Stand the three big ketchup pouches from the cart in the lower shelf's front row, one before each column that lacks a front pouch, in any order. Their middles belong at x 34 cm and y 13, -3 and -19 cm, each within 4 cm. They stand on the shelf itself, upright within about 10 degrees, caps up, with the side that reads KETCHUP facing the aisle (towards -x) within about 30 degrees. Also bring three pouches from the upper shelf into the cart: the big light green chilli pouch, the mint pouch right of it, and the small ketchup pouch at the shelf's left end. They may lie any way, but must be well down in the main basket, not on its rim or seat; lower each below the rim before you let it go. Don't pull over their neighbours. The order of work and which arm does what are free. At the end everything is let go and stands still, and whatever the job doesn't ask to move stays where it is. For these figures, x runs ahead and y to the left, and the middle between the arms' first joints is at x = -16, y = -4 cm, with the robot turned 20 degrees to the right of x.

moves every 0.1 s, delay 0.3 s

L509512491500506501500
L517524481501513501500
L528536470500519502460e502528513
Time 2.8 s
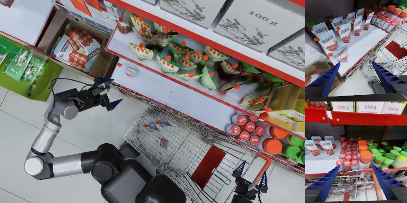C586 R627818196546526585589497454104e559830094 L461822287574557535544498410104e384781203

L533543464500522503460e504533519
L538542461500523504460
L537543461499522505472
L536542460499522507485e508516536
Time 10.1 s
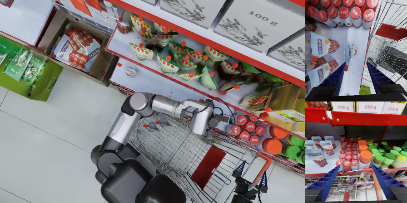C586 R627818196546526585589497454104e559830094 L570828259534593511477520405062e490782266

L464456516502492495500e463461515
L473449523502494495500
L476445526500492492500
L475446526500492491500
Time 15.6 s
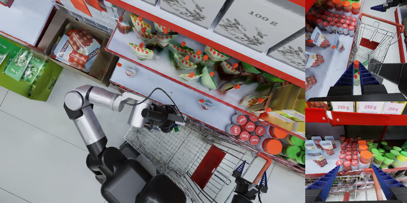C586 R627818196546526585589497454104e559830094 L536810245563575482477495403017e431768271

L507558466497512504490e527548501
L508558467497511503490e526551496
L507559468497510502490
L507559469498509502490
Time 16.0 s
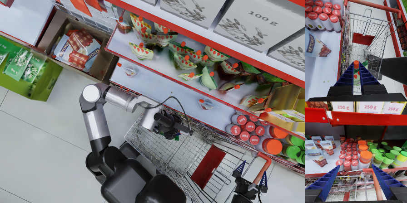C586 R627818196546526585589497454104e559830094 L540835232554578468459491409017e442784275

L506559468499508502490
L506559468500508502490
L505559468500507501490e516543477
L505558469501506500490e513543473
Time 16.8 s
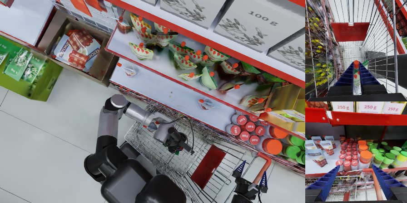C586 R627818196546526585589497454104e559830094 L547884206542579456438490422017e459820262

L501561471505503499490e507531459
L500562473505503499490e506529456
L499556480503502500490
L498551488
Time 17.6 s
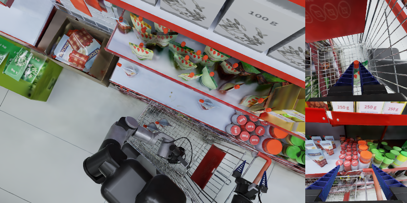C586 R627818196546526585589497454104e559830094 L549931185540582460430499428017e469840236

L500498501500500500521
L499500502
L499500502
L499501502
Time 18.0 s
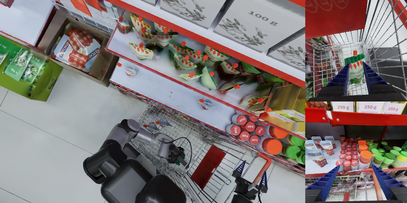C586 R627818196546526585589497454104e559830094 L549936185540583460430500428043e470841233

hold
hold
hold
hold
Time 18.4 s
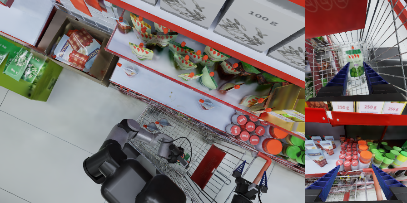C586 R627818196546526585589497454104e559830094 L549936185540583460431499428044e470841233

hold
L495485508500499500500
L490470515500498499500
L483464528498495498487
L477464539497492497487
L472469550499488498493
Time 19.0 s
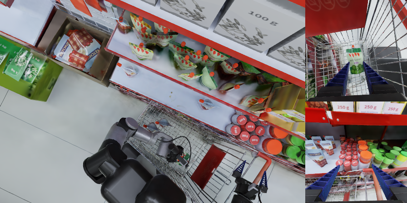C586 R627818196546526585589497454104e559830094 L547932188540583462432500427044e466840237

L472471549500487499500
L470475551502487500500e450483510
L471477551503487500500e451482505
L469479552503485500500
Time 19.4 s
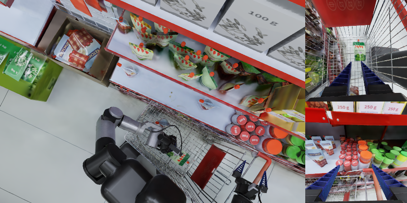C586 R627818196546526585589497454104e559830094 L536919207547582467443500418032e448833249

L469481554504485501500
L474491547504486501500
L479499541505487500500
L490512522503492500500
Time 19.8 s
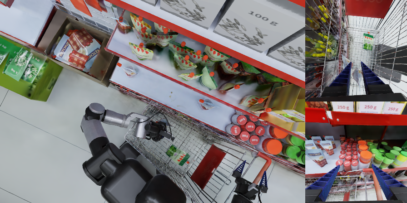C586 R627818196546526585589497454104e559830094 L523911230552583482461504408032e429825252

L502520507501497500500e503515488
L504514499e505513491
L501504500
hold
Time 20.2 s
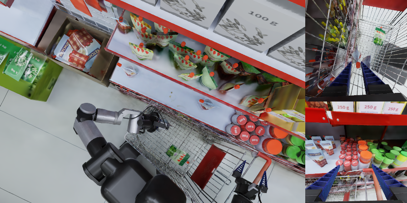C586 R627818196546526585589497454104e559830094 L516912244553585494475509404032e421821251

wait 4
L507509498
L512517496
L514522496499500501500
L514523497
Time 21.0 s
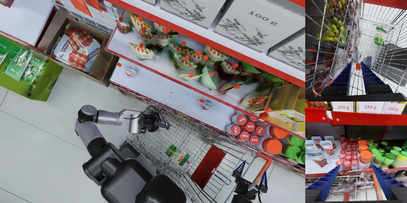C586 R627818196546526585589497454104e559830094 L517915244553585495476509403032e423825249

L512520498500499500500
L509516497e511512490
L505510498500500500468
L503504500500500500468
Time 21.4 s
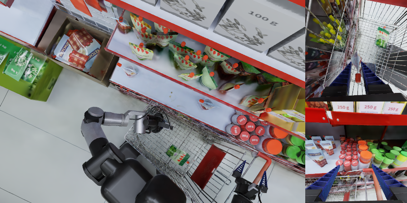C586 R627818196546526585589497454104e559830094 L523924243553585494476508403032e429830247

L501502501500500500483
L500501499500500500494
L499501499500500500494
L499501499500500501494
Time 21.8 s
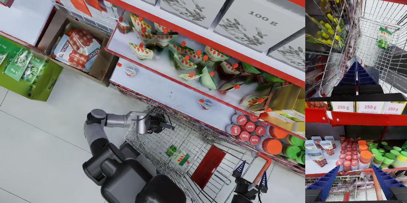C586 R627818196546526585589497454104e559830094 L525927243553584494477508403006e432833245

L499501499
L499501499
L498501499
L499501499
hold
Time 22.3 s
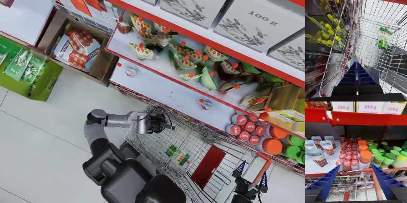C586 R627818196546526585589497454104e559830094 L525927243553584495477508403006e432833245

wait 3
L500484499
L501467498499501499494
L523451493497505493495
L539444486494507490495
L549444483492510488495
L550448483492511488495e522495515
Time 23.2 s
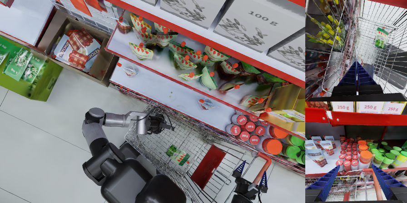C586 R627818196546526585589497454104e559830094 L524920241552585492476505403006e431831247

L540442490494508492495e520493514
L529435495495505497495
L515430504498504500495
L504428509499502502495
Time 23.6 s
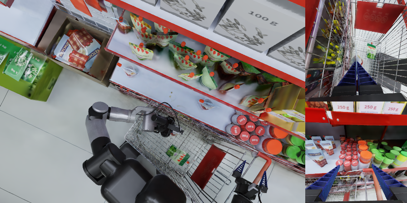C586 R627818196546526585589497454104e559830094 L540899233559576474463497407006e437826255

L498429514500500502495
L499429515501500500495e503474517
L500431519501499498495e501476513
L502430521500498496495
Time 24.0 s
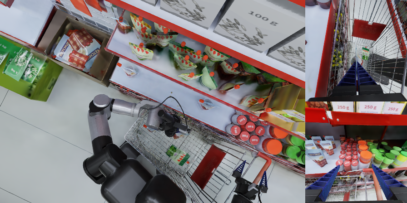C586 R627818196546526585589497454104e559830094 L543873234554578468461489409006e441817264

L501433528503497495495
L500436533505496495495
L500450545510494497495
L501461557514493497495
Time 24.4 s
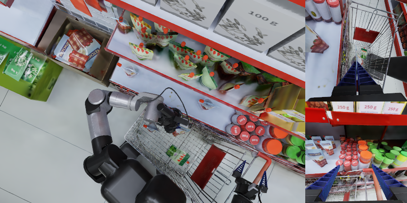C586 R627818196546526585589497454104e559830094 L540847241554578468463488408006e441805270

L504484561515494497495e497489502
L508502560516495497495e499502499
L508516543511497498495
L508522529506499498495
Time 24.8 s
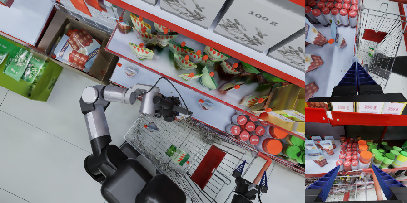C586 R627818196546526585589497454104e559830094 L539830261558580485470504405006e439794273

L506520514
L504515506
L505505500
L503499500
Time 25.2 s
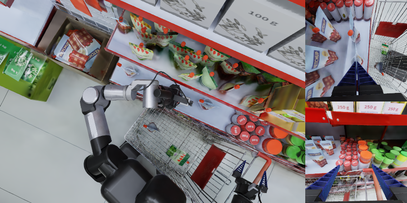C586 R627818196546526585589497454104e559830094 L540838278558581498474517405006e439797272

L502500500
L502500500
L502499500
L502499500
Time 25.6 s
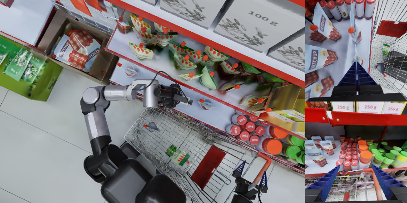C586 R627818196546526585589497454104e559830094 L541841279559581499474518405006e439798272

hold
L502499500
L500497500500500499540
L499496500500500499540
L494487501501500499540
L489479501501500499532
L480467501501499498518
L473459500501498498506
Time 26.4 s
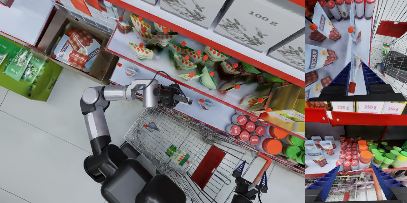C586 R627818196546526585589497454104e559830094 L540840278559581498474517405043e437797272

L467452495503492496478
L464449490505487494477
L467445495504487492488
L471443504502487491500e476494486
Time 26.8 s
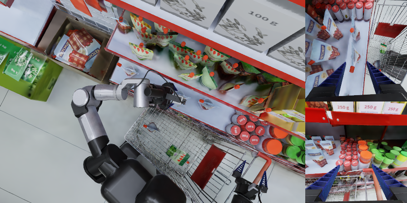C586 R627818196546526585589497454104e559830094 L530826278560580501479517404062e428789271

L474441515501486490500
L477440519500487489500
L476440522500487487500
L475440523501486484500
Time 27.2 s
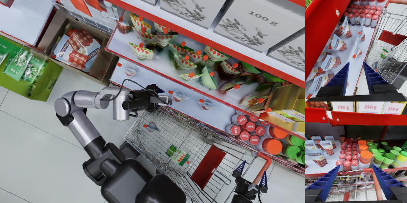C586 R627818196546526585589497454104e559830094 L515804277566573516501521402045e415781265

L474442524502485483500
L473443525502485483500e490500493
L472443527502486483500e489497492
L470445529502486483500
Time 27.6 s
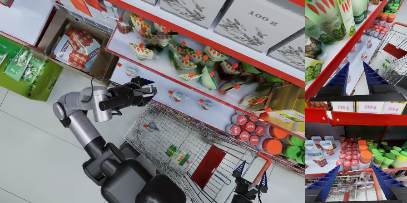C586 R627818196546526585589497454104e559830094 L504781286573560531525518405045e412784263

L469447529502485483500
L469447529502486483500
L475453528502488486500e492487494
L480459528501488488500e491484494
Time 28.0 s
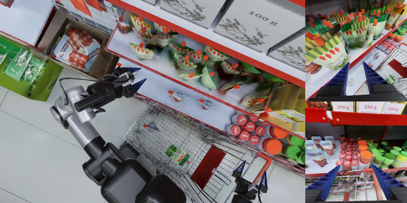C586 R627818196546526585589497454104e559830094 L492759298577542549549511414045e410783261

L494477525500492493500
L508491520501497496500
L508498511
L503498502
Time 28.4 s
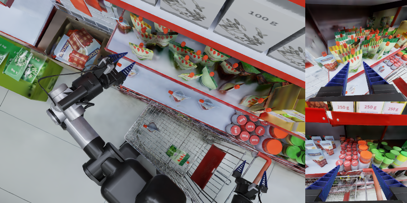C586 R627818196546526585589497454104e559830094 L482742310573527563565501424045e408780259

L501496499
L501496499
L501496500
L501496500
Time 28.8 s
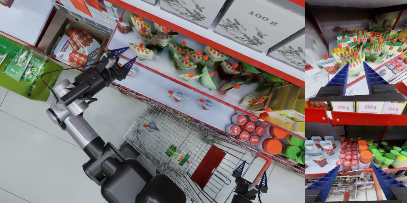C586 R627818196546526585589497454104e559830094 L484742314572526564566499425045e408779259

L500497499
hold
hold
hold
hold
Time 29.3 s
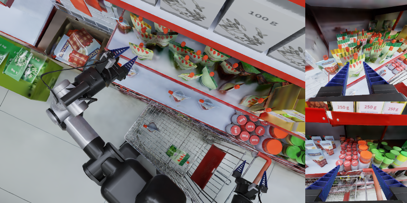C586 R627818196546526585589497454104e559830094 L484741314573525564566500425045e408778259

L510503509500500500495
L519507518500500501495
L519511520
L516509517
L510506510499500500460
L504504505499500500460
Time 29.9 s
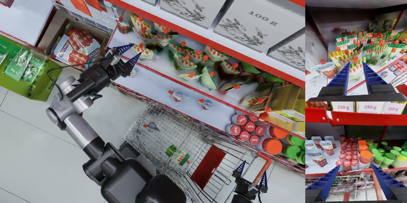C586 R627818196546526585589497454104e559830094 L489742318573525564566501425040e408777260

L501501502499500500475
L500501501499500500483
L499501501499500500483
L499501501499500500483
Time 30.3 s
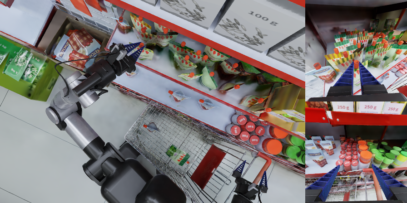C586 R627818196546526585589497454104e559830094 L493744321573525564566501425017e409776260

hold
hold
hold
L500485500
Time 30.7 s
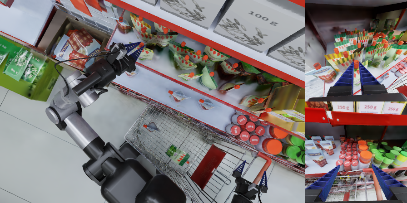C586 R627818196546526585589497454104e559830094 L493744322573526564566500425017e409775260

L500469499
L496468480500502499490
L492478461499504500490
L505496449496509501490
L519512443493514502490
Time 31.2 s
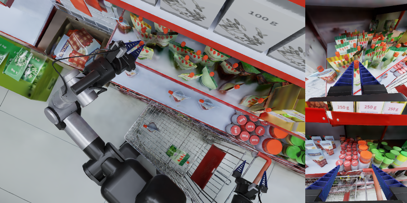C586 R627818196546526585589497454104e559830094 L492737320573528563566500424017e410769260

L524531451493515503490
L525540460494515503490
L526549468494514503490
L526552473496513502490
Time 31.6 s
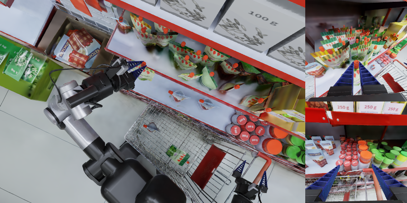C586 R627818196546526585589497454104e559830094 L496740299580535548553495416017e410769260

L525556475496512503490e493528495
L524557476496512503490e493525493
L523558478497511503490
L523558477496510503490
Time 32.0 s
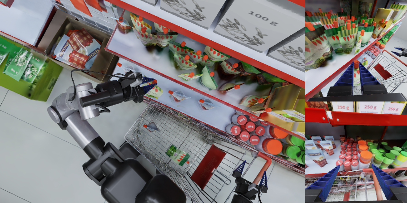C586 R627818196546526585589497454104e559830094 L507761286586542529536489407017e409780260

L522557476496510503490
L522557475497510503490
L521557474497510504490
L521557473496509505490e500500500
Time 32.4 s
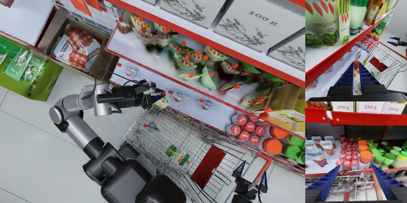C586 R627818196546526585589497454104e559830094 L517785277587547512521486403017e408789258

L521557473496508505490e503495504
L519558472497509505490
L519556471498509505490
L520555472498508506490
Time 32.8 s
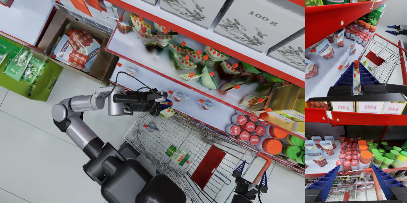C586 R627818196546526585589497454104e559830094 L526809267585553499509483402017e409793258

L520555472498508506490
L520555472498507505490
L519555471499507505490
L519556471500507505490
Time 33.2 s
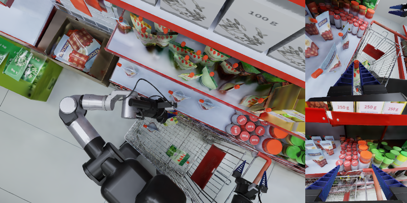C586 R627818196546526585589497454104e559830094 L534834256579560488499481402017e415797262

L519556473501506504490
L518556473501506505490
L517556473502506505490
L517556474504505505490e529536479
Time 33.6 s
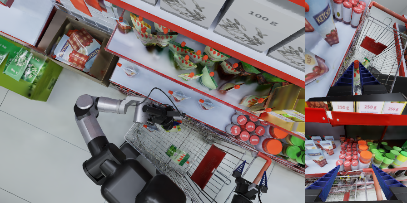C586 R627818196546526585589497454104e559830094 L542859245572566481491481402017e427812262

L517557474505504505490e529535475
L517557474505504505490
L516558476506505505490
L516558476506504504490
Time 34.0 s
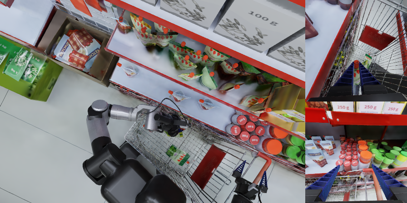C586 R627818196546526585589497454104e559830094 L549883235565573479485486402017e440827255

L515559478506503504490e529523467
L513560480507503504490e530520465
L509555486505502503490
L505549490503502503490
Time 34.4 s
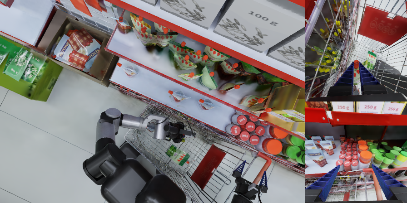C586 R627818196546526585589497454104e559830094 L555908226558579483479494402017e452837245

L504536497
L502526499
L501511501500499500528
L501499500500499499528
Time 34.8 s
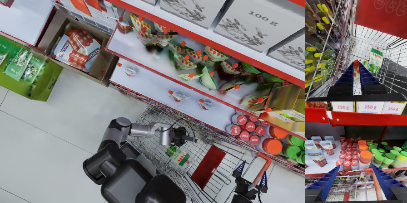C586 R627818196546526585589497454104e559830094 L558930220554583486476499403017e462842234

L502496498500500499522
hold
hold
hold
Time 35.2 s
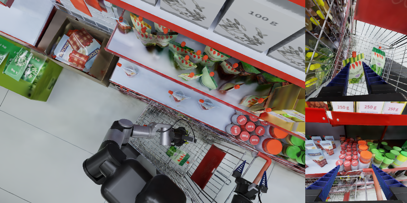C586 R627818196546526585589497454104e559830094 L558934220554583487476500403042e465842232

L502499500
hold
hold
hold
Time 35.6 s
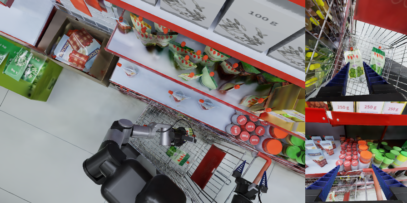C586 R627818196546526585589497454104e559830094 L558934220554583487476500403044e465842232

hold
hold
hold
hold
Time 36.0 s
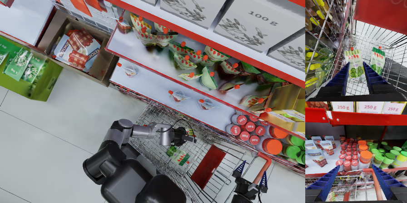C586 R627818196546526585589497454104e559830094 L558934220554583487476500403044e463842233

L492486503
L485472505499501499500
L467466510499504499500
L454465513500506499500
L445470516502506500500
L444472514502506501500
L441476513503506502500e447476511
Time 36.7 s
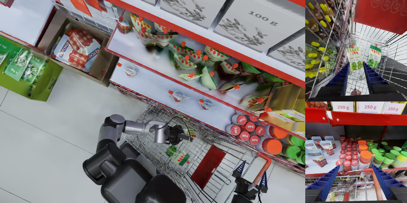C586 R627818196546526585589497454104e559830094 L549923224554583485473500404044e452839239

L441477514504506503500e449473507
L439481513504505505500
L440482515505505505500
L446493511504505505500
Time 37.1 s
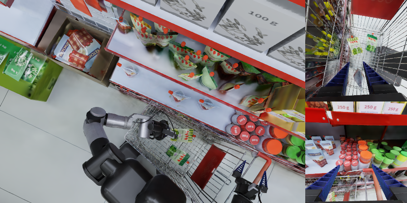C586 R627818196546526585589497454104e559830094 L525912231551584484465503406044e430829247

L455503508504504505500
L475514502502502504500e489498492
L494521498e500513489
L499514498
